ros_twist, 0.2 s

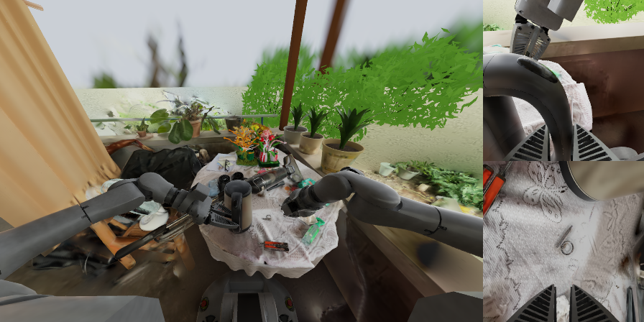R 317 -177 107, 46 18 -87, 78 38 50, 15. L 229 53 153, -5 -86 -50, -100 6 0, 25. Base. Camera -115 26 625, 87 0 -50, 0 -100 0

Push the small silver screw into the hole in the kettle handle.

right_twist: {linear: {x: 0.105, y: -0.024, z: -0.020}, angular: {x: -0.67, y: 0.08, z: 1.03}}
right_gripper: {position: 0.014}
left_twist: {linear: {x: 0.000, y: 0.000, z: 0.000}, angular: {x: 0.00, y: 0.00, z: 0.00}}
left_gripper: {position: 0.017}
cmd_vel: {linear: {x: 0.000, y: 0.000}, angular: {z: 0.00}}
